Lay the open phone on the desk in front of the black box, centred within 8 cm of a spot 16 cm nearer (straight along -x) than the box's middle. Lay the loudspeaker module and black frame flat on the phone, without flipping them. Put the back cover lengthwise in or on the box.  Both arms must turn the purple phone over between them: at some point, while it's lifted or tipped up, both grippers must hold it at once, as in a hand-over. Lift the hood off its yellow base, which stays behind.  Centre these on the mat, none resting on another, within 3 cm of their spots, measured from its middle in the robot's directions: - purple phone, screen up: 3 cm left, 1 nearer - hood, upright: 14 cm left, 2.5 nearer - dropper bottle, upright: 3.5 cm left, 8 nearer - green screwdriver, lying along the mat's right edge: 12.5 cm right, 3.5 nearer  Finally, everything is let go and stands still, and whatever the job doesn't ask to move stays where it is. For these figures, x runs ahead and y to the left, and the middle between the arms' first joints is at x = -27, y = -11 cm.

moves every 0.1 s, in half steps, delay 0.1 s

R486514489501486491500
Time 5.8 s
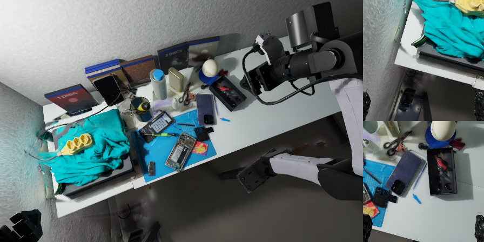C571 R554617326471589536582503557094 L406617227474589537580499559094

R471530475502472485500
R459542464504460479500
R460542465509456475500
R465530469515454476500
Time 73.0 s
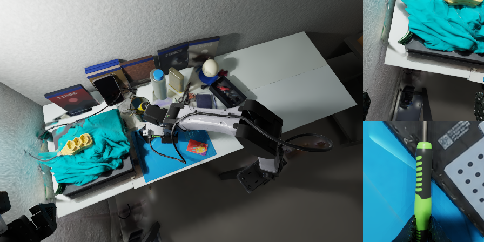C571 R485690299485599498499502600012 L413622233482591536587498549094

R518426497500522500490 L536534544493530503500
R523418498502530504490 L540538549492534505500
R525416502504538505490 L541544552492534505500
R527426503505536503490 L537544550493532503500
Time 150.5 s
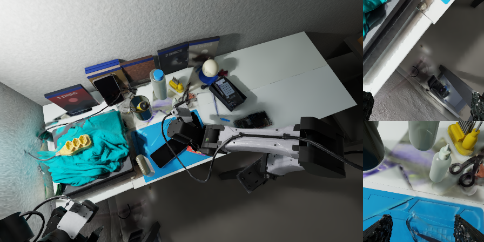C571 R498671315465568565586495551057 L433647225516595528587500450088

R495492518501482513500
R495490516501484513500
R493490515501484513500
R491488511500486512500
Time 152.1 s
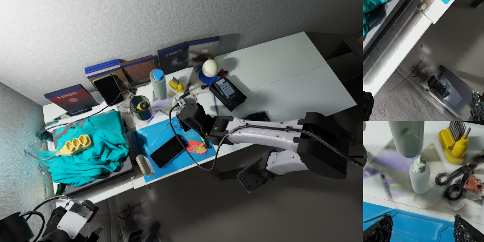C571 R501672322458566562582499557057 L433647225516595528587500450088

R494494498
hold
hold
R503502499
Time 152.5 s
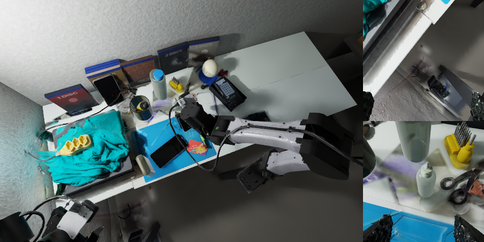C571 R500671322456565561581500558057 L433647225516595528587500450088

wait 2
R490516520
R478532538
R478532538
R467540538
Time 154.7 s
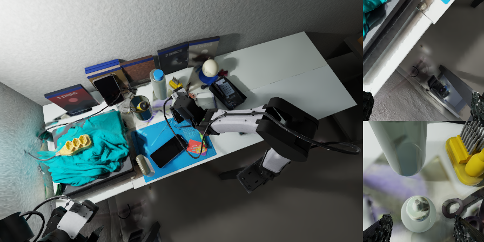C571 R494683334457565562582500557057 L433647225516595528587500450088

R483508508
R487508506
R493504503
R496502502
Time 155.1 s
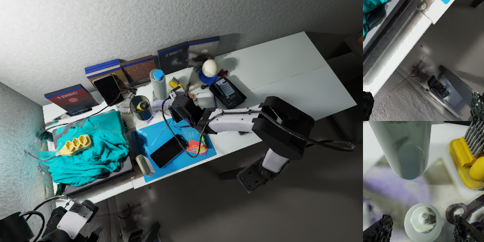C571 R492684335456565562582500557057 L433647225516595528587500450088

hold
hold
hold
hold
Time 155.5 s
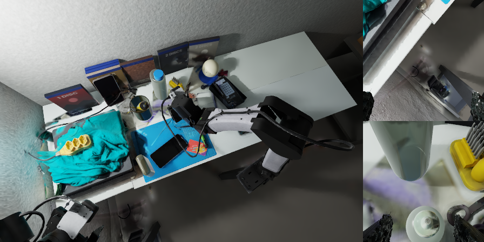C571 R492683335456565562582500558057 L433647225516595528587500450088

R500500500498500499460
R500500500498500499460
R500502500498500499461
R504504498498500499475
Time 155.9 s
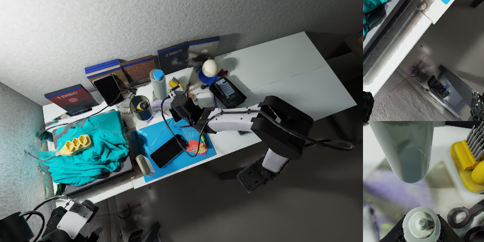C571 R491683335456565562582500558025 L433647225516595528587500450088

R504504498498500499475
R504504498498500499475
R504504498
R504504498
R504502498
R504502498
R504502498
R504502498
R504504498
R504502498
R504502498
R504502498
hold
R504502498
R504502498
R504502498
hold
hold
R503502499
hold
R503502499
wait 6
R504488498
R505472496
R508442479501498498490
R505410465502494501490
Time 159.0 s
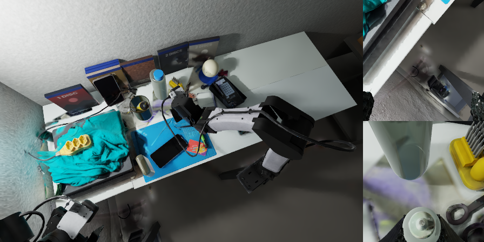C571 R494681334458568561582499558026 L433647225516595528587500450088

R498406444504492505490
R490422425504490505490
R490450411503488502490
R499476438
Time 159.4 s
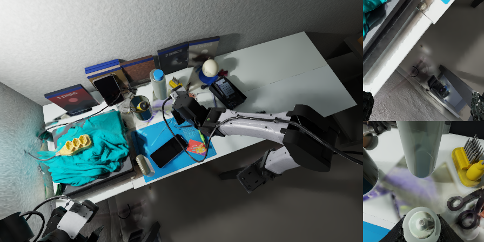C571 R493671324452567557577501564026 L433647225516595528587500450088

R505480444504500500490
R501476442507502504490
R497474422507498507490
R493470444506500509490
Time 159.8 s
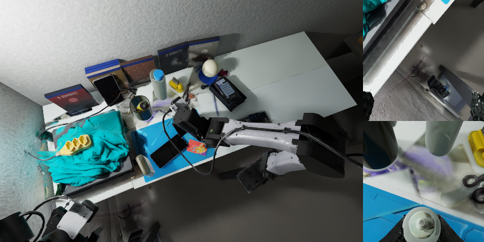C571 R494672310451569553573499569026 L433647225516595528587500450088

R494470449506502509490
R496472446508504510490
R498474425509500508490
R498474444506502509490
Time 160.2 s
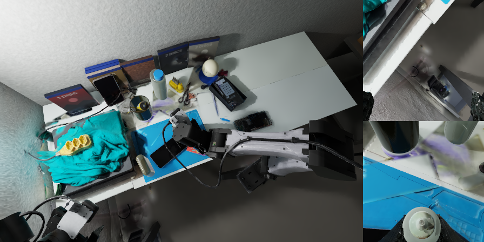C571 R494672300449569551570499571026 L433647225516595528587500450088

R497472448506504509490
R499472445508504510490
R498474428508502510490
R498474444508502510490
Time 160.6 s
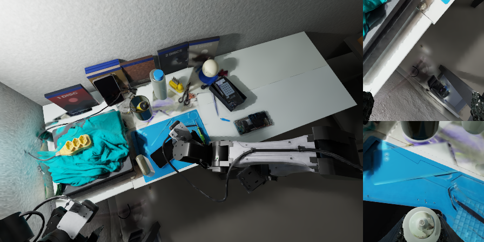C571 R494671289447569549567499575026 L433647225516595528587500450088

R500480451506504509490
R501484446506506509490
R499488431508502510490
R497486448508504510490
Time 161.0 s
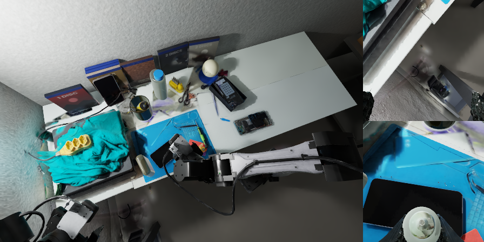C571 R494671276444569546563499578026 L433647225516595528587500450088

R497504467506506509490
R497520482506508509490
R498532480507506507490
R491526480506504509490
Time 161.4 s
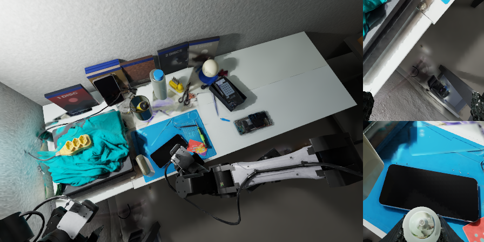C571 R496677271445570546562497578026 L433647225516595528587500450088

R481512488506504513490
R474504496506506516490
R476500497506506516490
R478500498508506514490
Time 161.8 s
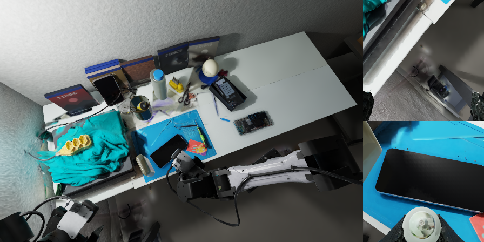C571 R496680270445570546562498578026 L433647225516595528587500450088

R479498499505506515490
R479502499506506513490
R481506500506504513490
R481506500506504513490
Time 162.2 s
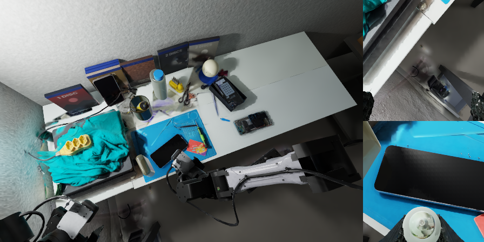C571 R496682270445570546563498578026 L433647225516595528587500450088

R481504500506504513490
R479498499506504513490
R482496498507504511490
R485496498506504509490
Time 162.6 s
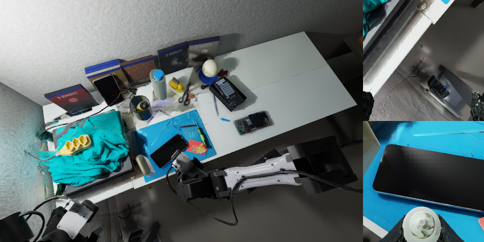C571 R495683270444568546563499578026 L433647225516595528587500450088

R487496499506504509490
R487496499506504509490
R487496499506504509490
R489496498505502508490
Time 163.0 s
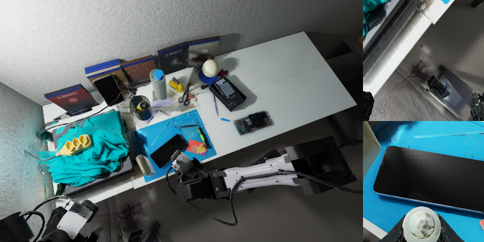C571 R495683270443566548564499577026 L433647225516595528587500450088

R493496500
R494496501
R497496501
hold
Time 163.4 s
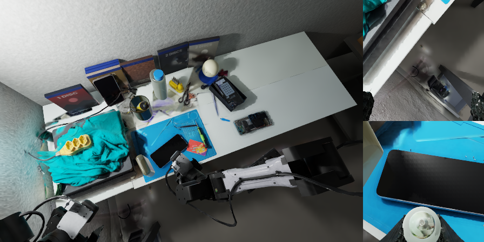C571 R494683270442565549564499577026 L433647225516595528587500450088

hold
hold
hold
R500500500500500500533
R500500500500500500533
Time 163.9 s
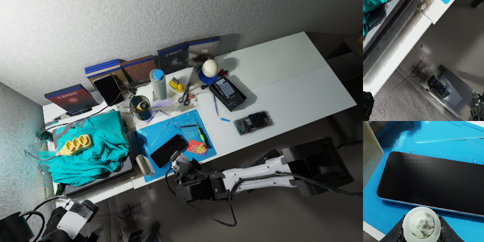C571 R494683270442565549564499577043 L433647225516595528587500450088

R500500500500500500527
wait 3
R509494494
R515486488
R531468477
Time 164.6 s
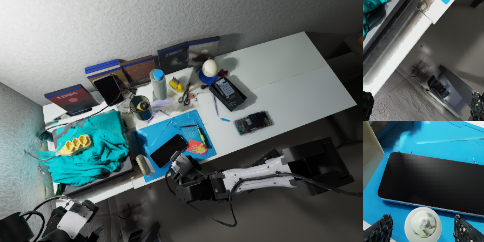C571 R494682269441564549564500577057 L433647225516595528587500450088

R549450472
R569418473
R586400481500506496500
R590386507502506494500
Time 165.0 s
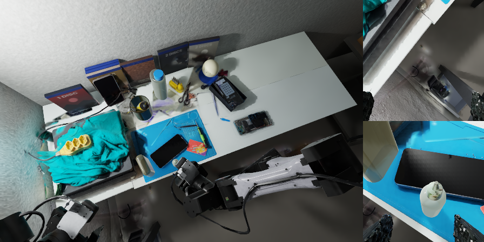C571 R501673262438564546561502579057 L433647225516595528587500450088

R588376530503508492500
R581382551505508492500
R574394559507506488500
R556434547507504485500
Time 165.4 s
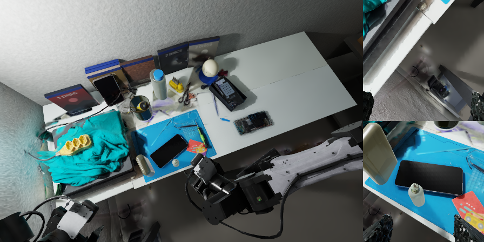C571 R510655265437562546563506577057 L433647225516595528587500450088

R540466535507502485500
R526488519507498485500
R519490512505498489500
R514486509503498492500
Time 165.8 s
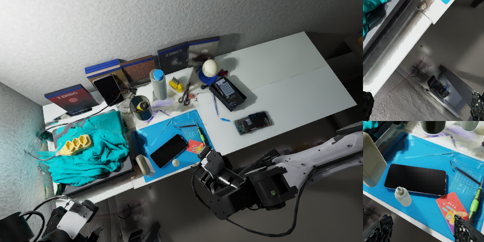C571 R514652268440564549565502576057 L433647225516595528587500450088

R511484509503498495500
R507484507
R505486503
R502492501
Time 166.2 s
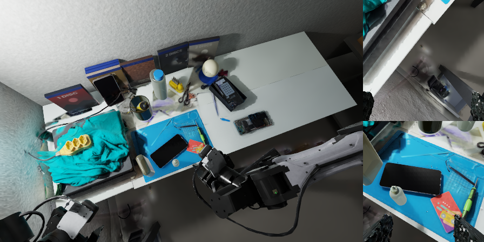C571 R515650270441564550564499577057 L433647225516595528587500450088

hold
hold
hold
hold
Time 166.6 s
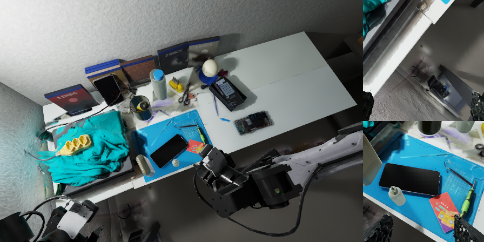C571 R515650270442564550564499577057 L433647225516595528587500450088

hold
hold
hold
hold
